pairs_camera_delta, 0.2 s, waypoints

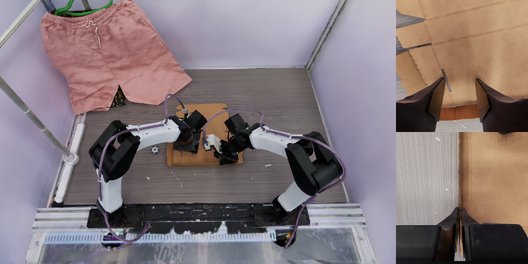R 93 123 982, -59 48 65, -4 -82 57, 1. L -47 74 1025, 5 17 98, 98 16 -8, 49. Camera 944, -1 -50 -87

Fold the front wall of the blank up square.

R: position x=-1 y=-4 z=-7 rotation rx=+0.3 ry=+0.2 rz=+0.5 grip=+39 | L: position x=+6 y=+7 z=+19 rotation rx=+0.4 ry=+0.4 rz=-0.9 grip=+1
